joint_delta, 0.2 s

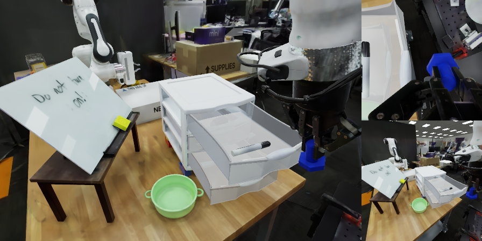R joints 20 -39 10 -153 -3 101 -40, 254 110 342, -10 -25 -96, -92 39 -1, 23. Camera 204 510 594, 63 -60 -49, -70 -71 -4

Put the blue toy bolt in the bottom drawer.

R505518509443511580520477
